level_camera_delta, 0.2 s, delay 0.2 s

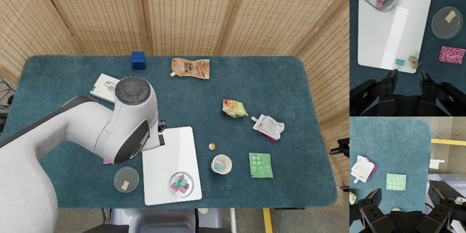R 463 567 66, 0 100 0, 5 0 -100, 85. L -79 684 196, -2 100 1, -97 -2 -25, 38. Camera 869, 2 93 36, 100 -2 0

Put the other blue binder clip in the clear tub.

R500500500 L523599541498522497525
